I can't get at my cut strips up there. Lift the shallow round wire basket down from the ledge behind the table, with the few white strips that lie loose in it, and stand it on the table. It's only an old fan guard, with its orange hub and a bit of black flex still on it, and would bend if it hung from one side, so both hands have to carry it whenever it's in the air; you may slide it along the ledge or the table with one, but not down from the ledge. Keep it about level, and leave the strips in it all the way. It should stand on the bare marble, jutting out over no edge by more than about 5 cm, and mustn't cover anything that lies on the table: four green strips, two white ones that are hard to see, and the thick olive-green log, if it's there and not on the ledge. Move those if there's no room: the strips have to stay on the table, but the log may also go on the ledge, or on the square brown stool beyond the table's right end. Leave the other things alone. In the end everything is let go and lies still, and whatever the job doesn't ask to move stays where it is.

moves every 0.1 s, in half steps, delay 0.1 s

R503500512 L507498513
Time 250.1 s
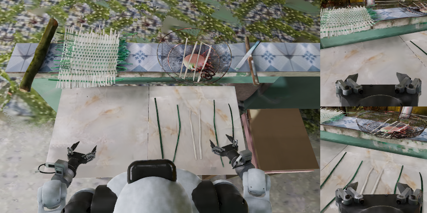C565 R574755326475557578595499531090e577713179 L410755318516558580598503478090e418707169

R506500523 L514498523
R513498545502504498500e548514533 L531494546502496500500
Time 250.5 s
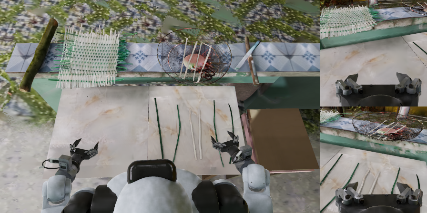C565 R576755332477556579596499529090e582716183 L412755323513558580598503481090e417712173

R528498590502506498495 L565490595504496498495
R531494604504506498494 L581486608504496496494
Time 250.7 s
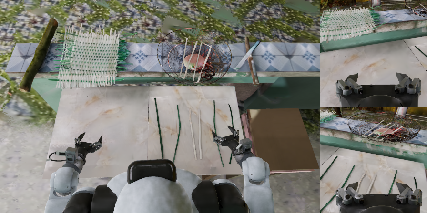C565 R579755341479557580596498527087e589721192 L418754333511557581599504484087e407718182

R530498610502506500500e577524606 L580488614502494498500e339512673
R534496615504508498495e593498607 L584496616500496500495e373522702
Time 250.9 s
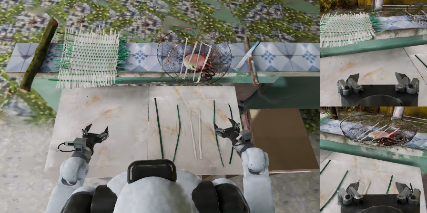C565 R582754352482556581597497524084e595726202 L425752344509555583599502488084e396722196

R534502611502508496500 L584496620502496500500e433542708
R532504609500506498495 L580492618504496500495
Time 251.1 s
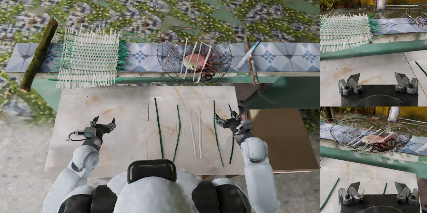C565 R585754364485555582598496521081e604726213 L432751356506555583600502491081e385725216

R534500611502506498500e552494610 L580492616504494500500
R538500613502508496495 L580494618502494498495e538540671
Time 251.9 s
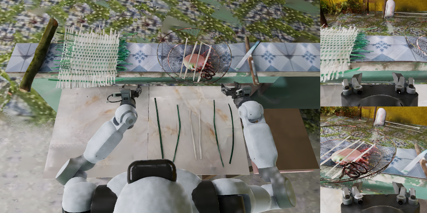C565 R599753410496552585599492510070e614725257 L462749404497552586600500503071e407739277

R534506613502508498500e491478604 L570502617502490500500
R535506605502508498495e491470598 L562506609500490502495
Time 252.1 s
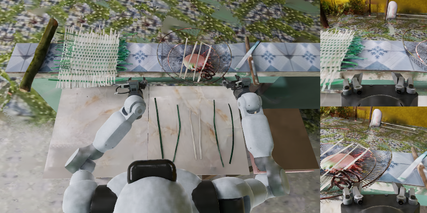C565 R602753422499551586599491507069e612725268 L470749416495551586600500506068e415737288

R541506597500508496495 L559506602500492502500e568446593
R530506582500506498495 L548506588500494500500e548442582
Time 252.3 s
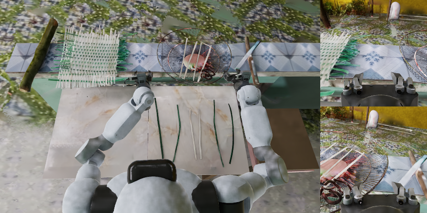C565 R606753432502550586599490504066e611722277 L477749427492551586600499509065e424733297

R523504570500506498500 L537504575502494502500
R519504549 L526506552
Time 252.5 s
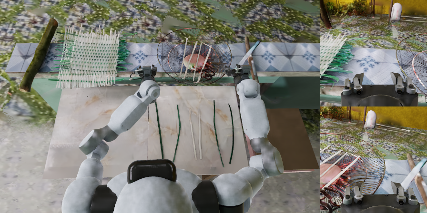C565 R609753440504550586599489502064e608721285 L481749435491550586599499511064e429728305

R512504535 L520506535e519462537
R509504517e501484516 L505502518e502470524
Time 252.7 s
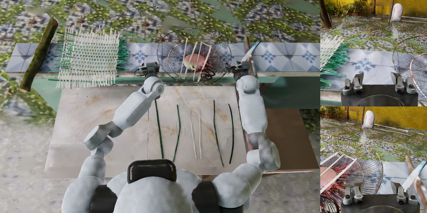C565 R610753444505550587599489501063e606720289 L484749439490550586599499512064e433726308

R502502506e506490504 L497498508
L496502500
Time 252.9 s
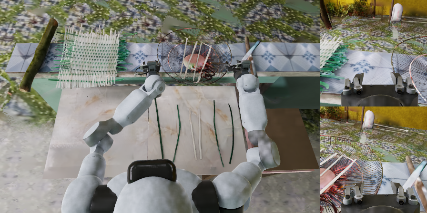C565 R610754446504550586599489501063e606718291 L485749441490550586599499512064e433722311

hold
hold
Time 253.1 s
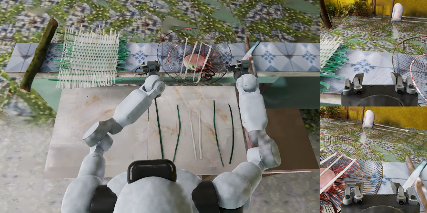C565 R610754446505550586599489501063e606718291 L485749441489550586599500512064e433722311

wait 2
R502504504
R501510510
R499524520500500500494
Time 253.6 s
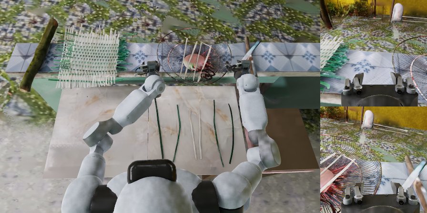C565 R611754447505550586599489501063e606718292 L485749441489550586599500513064e433722311

R496534530500500500494
R497542536498500500490
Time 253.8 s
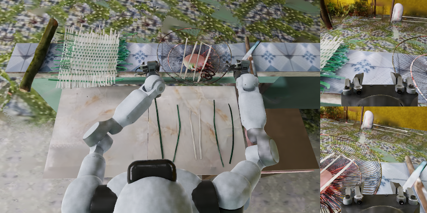C565 R611756449505550587599489501061e605718293 L485749441489550586599500513064e433722311

R501544540498498500493e471484548
R503542536500498502492
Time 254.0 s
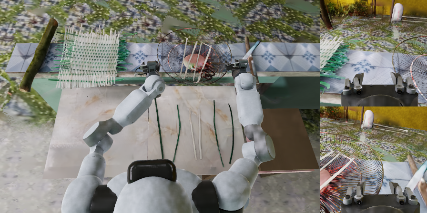C565 R611760454505550587599489501054e601717299 L485749441489550586599500513064e433722311

R506540530498500500495
R503532520
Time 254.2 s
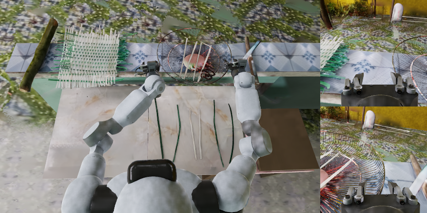C565 R611763457504549587599489502050e599715302 L485749441489550586599500513064e433722311

R499520516
R502512506500500500460
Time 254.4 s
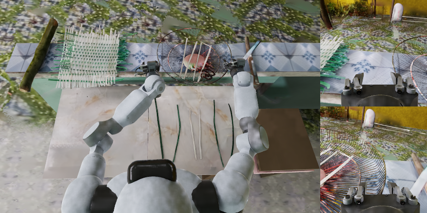C565 R611767460504550587599489502048e596714306 L485749441489550586599500513064e433722311

R498506502500500500460
R496504500500500500465
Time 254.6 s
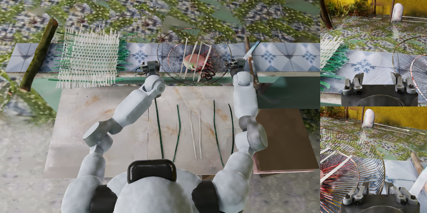C565 R612767460504550587599489501026e595714307 L485749441489550586599500513064e433722311

R496504500498498500484
R496504500498498500484
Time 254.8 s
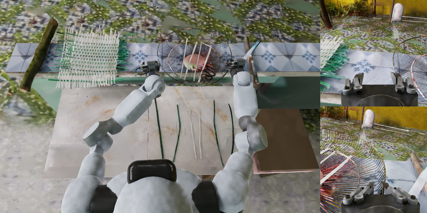C565 R612767460504550587599489501017e595713307 L485749441489550586599500513064e433722311

R496504498500500500484
R490504497
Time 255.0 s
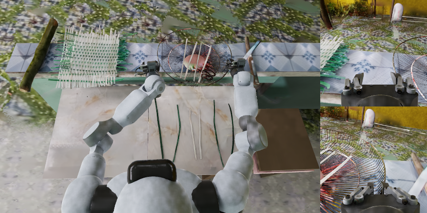C565 R612767460504550587599489502017e595713307 L485749441489550586599500513064e433722311

R482504499
R470502498498496502490
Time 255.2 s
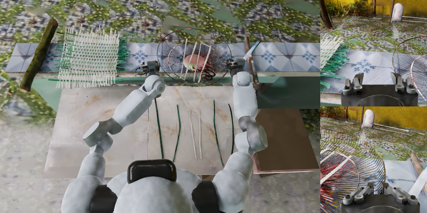C565 R611767460505549587599488501017e595714307 L485749441489550586599500513064e433722311

R460502499
R448500498
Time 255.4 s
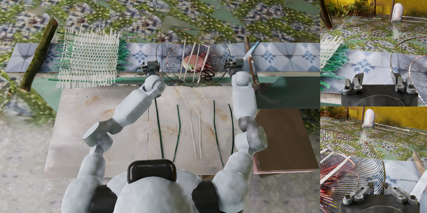C565 R610767460504550587599488502016e595714307 L485749441489550586599500513064e433722311

R442500498500496500490
R442498500502494500490
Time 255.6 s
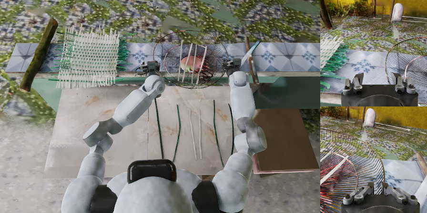C565 R606767460504550586599488502015e594715306 L485749441489550586599500513064e433722311

R450498500
R466500500500496502490
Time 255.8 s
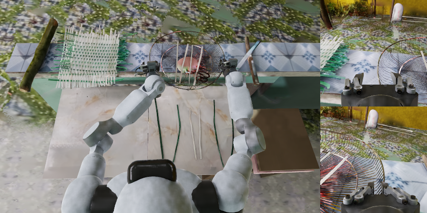C565 R600767460503550587599488504015e594717305 L485749441489550586599500513064e433722311

R474500500
R486500499
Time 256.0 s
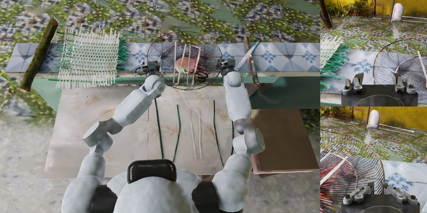C565 R597767460501550587599489505015e593718305 L485749441489550586599500513064e433722311

R492500499
R494502500
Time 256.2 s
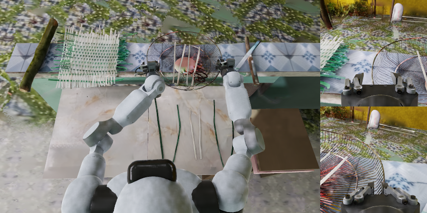C565 R596767460501550587599489505015e593718305 L485749441489550586599500513064e433722311

R494502500
R494502500
R494502500
R494500500
hold
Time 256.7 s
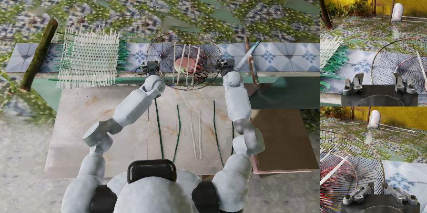C565 R596767460501550587599489505015e593718305 L485749441489550586599500513064e433722311

hold
hold
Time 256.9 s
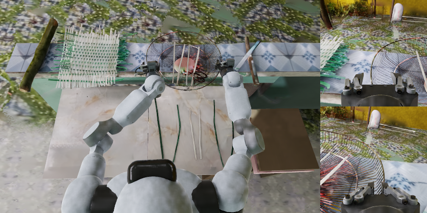C565 R595767460501550587599489505015e593718305 L485749441489550586599500513064e433722311

hold
L498508502500496500500
L496514504
L496530504500492500500
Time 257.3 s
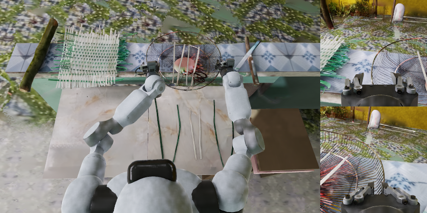C565 R595767460501550587599489505015e593718305 L484750442488550586599500514064e433722311

L490542505500490500500e509488511
L494550506498494502486e503486512
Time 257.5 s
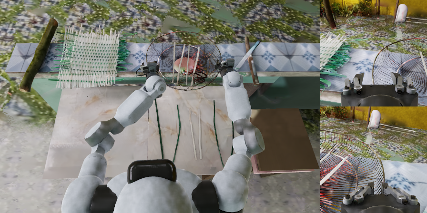C565 R595767460501550587599489505015e593718305 L484752442486549586599499516064e435723311

L489542509500498504486
L493534508500500502486
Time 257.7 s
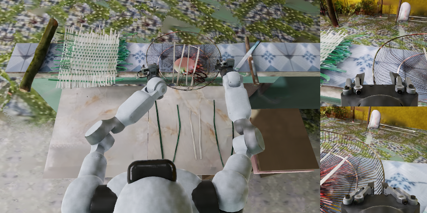C565 R595767460501550587599489505015e593718305 L483758443484550585598499519056e435721312

L500526504500500500493
L502512502500500500460
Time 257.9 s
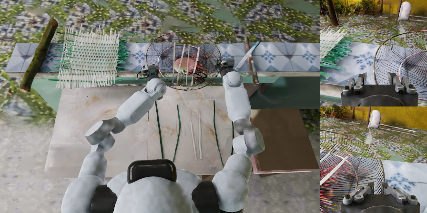C565 R595767460501550587599489505015e593718305 L482761444484550585598500519048e436721312

L502504500498500500460e496492506
L502500500500500500466e496492506
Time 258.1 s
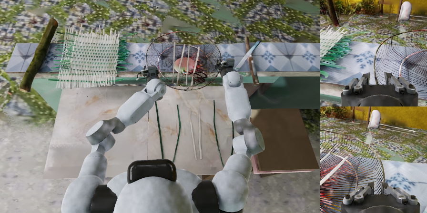C565 R595767460501550587599489505015e593718305 L483762444484550585598499519025e436721312

L498496502502500502485
R504500500 L500498502500502502486
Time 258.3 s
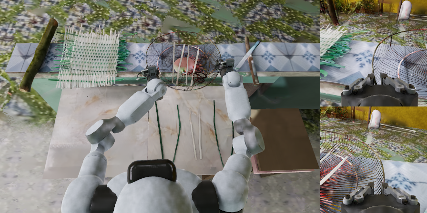C565 R595767460500550587599490506015e593718305 L483762443484550585598499520014e436720312

R504500500 L498498502500502502486
R504500500 L498498502500500500486
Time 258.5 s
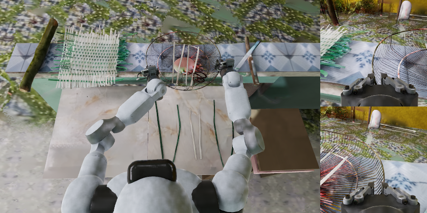C565 R595767460500550587599490506015e593718305 L483762443484550585598499519014e435720312

R504488500 L510486503
R504476500 L522474504
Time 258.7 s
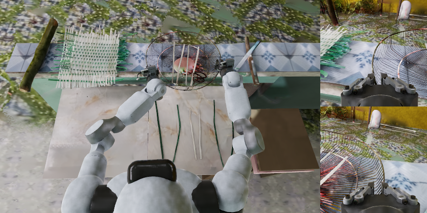C565 R595767460500550587599490506015e593718305 L483762444484550585598500519014e435720312

R504450500 L528450504
R500430504 L530428506
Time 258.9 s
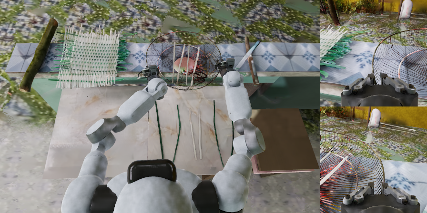C565 R595766459501551586599489506015e594718305 L483762443482551584598501520014e436720313

R495430508 L526428506e497470520
R493440508 L522438506e491470519
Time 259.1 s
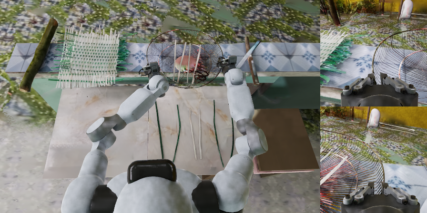C565 R596759459501551586599489505015e596716304 L484755444482551584598501521014e437717315

R492466505 L520462503
R490482503e508490503 L520480501
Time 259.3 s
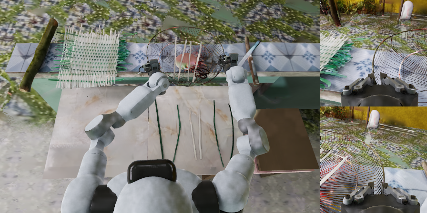C565 R597755459501551586599489505015e597715304 L484751444482551584598501521013e436715316

R490492501e506492500 L518490499
R490490503 L518490499
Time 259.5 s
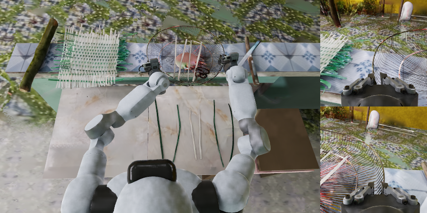C565 R597755459502551586599489504015e597715304 L484750444482551584598501521013e436715316

R488490505 L516492499
R488492505 L514494499
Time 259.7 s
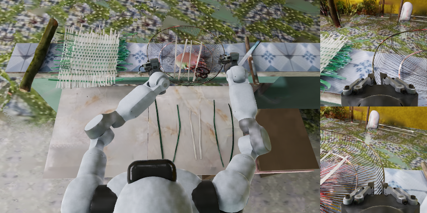C565 R597754459502551586599489504015e598715304 L485750444482551584598501521013e436715317

R488492505 L514494499
R488492505 L514494499
R484492499 L513494493
R480492493 L513494485
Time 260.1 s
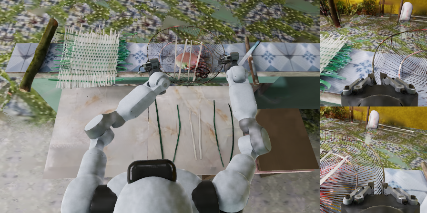C565 R597754459502551586599489504015e598715304 L485749444482550584598501521013e436715316

R473492482 L510496473
R466494474 L507498464500502498490
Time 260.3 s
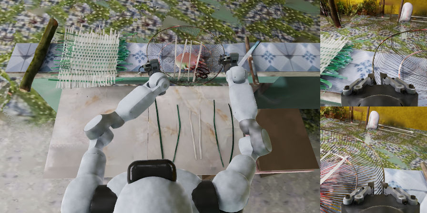C565 R597754458502550586599489504015e598715303 L484749443482550584598501521013e435715316

R459492463502494500490 L497498452500500498490e463510487
R451490454502492500490e531506460 L492496441e453512481
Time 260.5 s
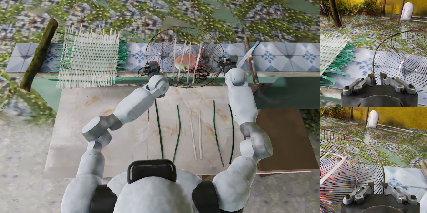C565 R596754455503551586599488504015e600717300 L483749440481550584598501521013e433717315

R444490446502492502490e535504452 L485494429502502498490
R438490437502492502490 L480498418500500498490
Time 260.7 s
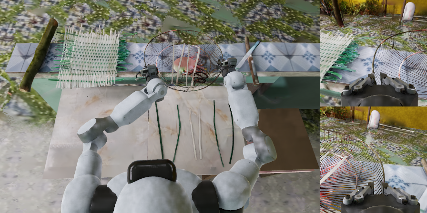C565 R592754449501551586599488505015e604718294 L480748432480550584597501523013e426718312

R433494429502492502490 L476500410
R431490425502492500490 L475496406500500498490
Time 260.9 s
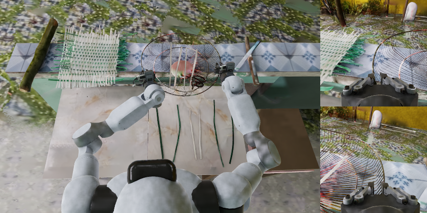C565 R589754444501551586599488506015e606719290 L477749426479550584597501524013e422721309

R429488421502492500490e536496444 L473496400e454544437
R430488417502490502490e540486445 L473496396500500498490e461550427
